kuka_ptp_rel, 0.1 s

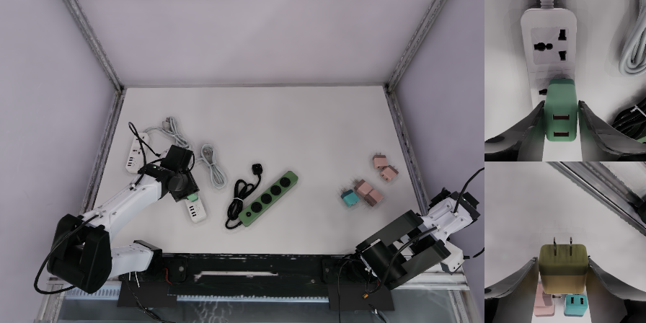R joints -60 69 41 -62 7 84, 98 -449 60, -11 -8 -99, -59 81 0, 41. L joints -22 72 42 -38 -8 -47, 231 208 67, 40 -2 -92, 40 -89 19, 26. Camera -152 10 945, 49 3 -87, 1 -100 -3

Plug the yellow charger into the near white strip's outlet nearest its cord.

R: PTP_REL {A1 0.78, A2 -0.07, A3 2.41, A4 -3.79, A5 -1.32, A6 -1.20}
R: GRIP(0.0)
L: PTP_REL {A1 -1.54, A2 2.23, A3 1.79, A4 -1.49, A5 -1.96, A6 -0.98}
L: GRIP(0.0)
